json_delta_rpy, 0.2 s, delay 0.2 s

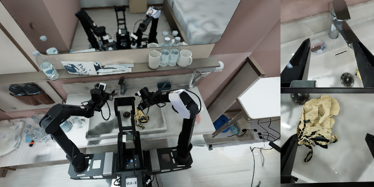R 312 -103 164, 36 22 -91, 53 -85 0, 94. L 392 127 271, 88 -32 -35, -34 -94 0, 60. Camera -195 -47 1055, 57 -4 -82, -7 -100 0

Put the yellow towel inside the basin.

{}
